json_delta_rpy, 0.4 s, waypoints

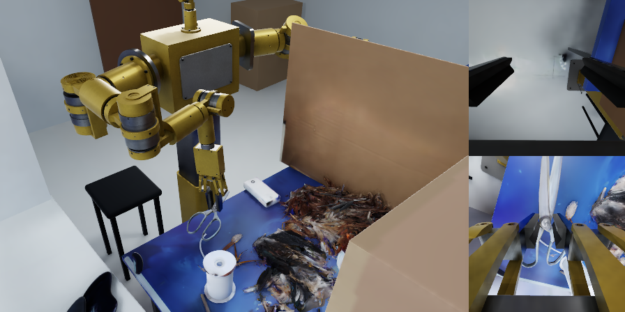R 295 -198 119, 11 0 -99, 90 42 10, 19. L 349 489 143, 0 2 -100, 1 -100 -2, 91. Camera 1036 -784 966, -61 55 -56, 67 74 0

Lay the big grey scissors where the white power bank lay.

{"right": {"position": {"x": -9.7, "y": 138.9, "z": -13.7}, "rotation": {"roll": 8.4, "pitch": -0.5, "yaw": 17.9}, "grip": 0.00}, "left": {"position": {"x": -0.1, "y": -0.1, "z": 0.0}}}
